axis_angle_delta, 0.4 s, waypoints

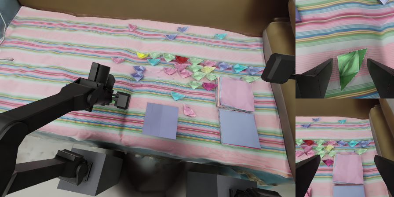R 349 -277 289, 77 2 -64, 1 -100 -2, 86. L 297 242 29, 43 -4 -90, -9 -100 0, 54. Camera 52 45 600, 42 7 -91, 17 -99 0

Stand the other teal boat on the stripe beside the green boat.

right position: 0.0 0.0 0.0
left position: -0.1 0.0 0.3; rotation: 0.29 0.35 -0.89 0.4; gripper: 5.3
